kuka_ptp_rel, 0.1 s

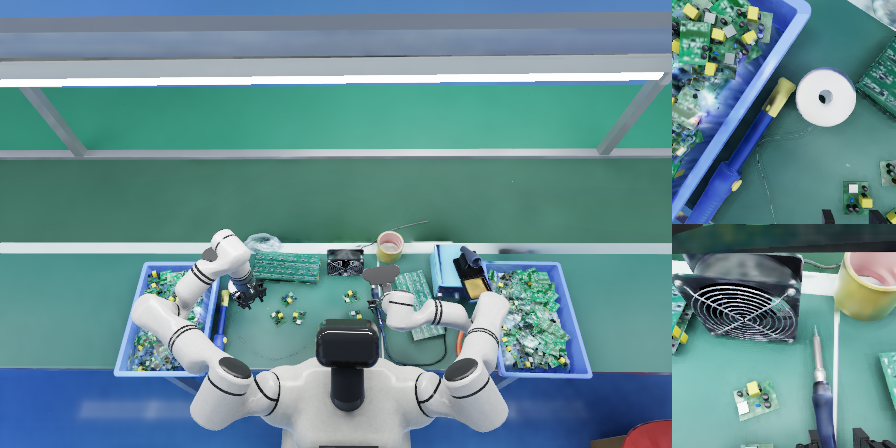R joints 45 98 -134 -116 -148 -94 252, 328 -105 60, 40 7 -91, 16 -99 0, 33. L joints -42 -74 100 101 105 113 -262, 295 266 143, 0 0 -100, 57 -82 0, 33. Camera -149 9 1279, 53 2 -85, 1 -100 -1

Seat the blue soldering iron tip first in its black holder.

R: PTP_REL {A1 -0.20, A2 0.45, A3 -0.44, A4 0.88, A5 -0.63, A6 0.48, A7 0.09}
R: GRIP(41.8)
L: GRIP(34.3)
